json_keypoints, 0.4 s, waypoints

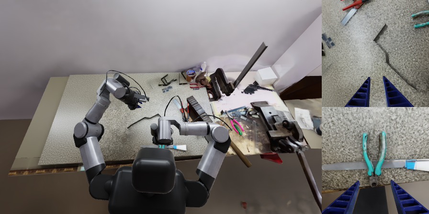R 263 -53 83, 5 3 -100, 0 -100 -3, 62. L 493 106 199, 14 -42 -90, -97 12 -21, 26. Camera 18 -48 1046, 48 2 -87, 5 -100 1
{"right": {"points": [257.4, -56.9, 202.9, 263.3, -12.2, 84.5, 262.9, -93.7, 81.8]}, "left": {"points": [476.6, 156.3, 306.8, 470.9, 108.5, 194.4, 515.9, 103.0, 204.1]}}

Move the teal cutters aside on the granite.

{"right": {"points": [259.2, -49.7, 177.3, 260.2, -8.9, 57.4, 258.6, -89.9, 57.2]}, "left": {"points": [476.5, 156.6, 306.6, 471.0, 108.8, 194.3, 515.7, 103.3, 203.9]}}
